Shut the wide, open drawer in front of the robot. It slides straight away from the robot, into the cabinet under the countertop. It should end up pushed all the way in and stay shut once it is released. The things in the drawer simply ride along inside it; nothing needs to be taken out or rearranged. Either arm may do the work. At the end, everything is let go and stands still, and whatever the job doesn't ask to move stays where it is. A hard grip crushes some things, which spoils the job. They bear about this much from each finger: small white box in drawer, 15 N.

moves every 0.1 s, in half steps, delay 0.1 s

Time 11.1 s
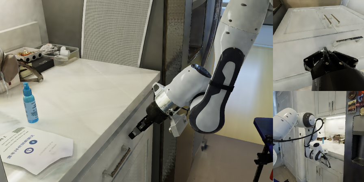C527 R495648447437577510460478411000e600519431

R465492522
R465492522
R465492522
R465492522
R465492522
R503478507503498502540
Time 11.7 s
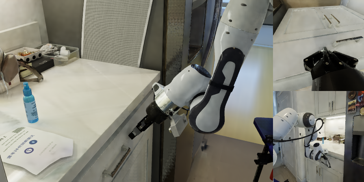C527 R495648447437577510460478411000e600519431

R540464491503498502540
R565442479503498502540
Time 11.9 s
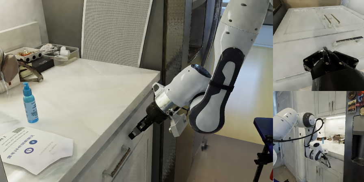C527 R496647447437577510460478411011e600519431

R593422466503498499540
R606416461502498497540
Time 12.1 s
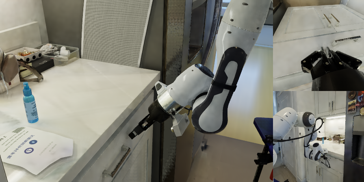C527 R499644446435576510461478411028e602516430

R611414462502498497540
R597426471502500497540
